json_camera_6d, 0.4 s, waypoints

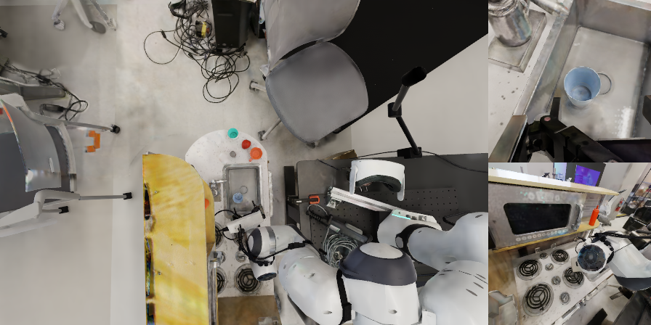R -1 191 1030, -23 -56 80, 93 -37 1, 84. Camera 1078, 0 -6 -100
{"arm": {"position": [-0.001, 0.191, 1.030], "rotation": [-0.290, -0.743, -0.603, 0.929, -0.370, 0.009], "gripper": 0.084}}

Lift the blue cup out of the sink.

{"arm": {"position": [-0.022, 0.161, 1.086], "rotation": [-0.295, -0.745, -0.598, 0.924, -0.383, 0.021], "gripper": 0.084}}
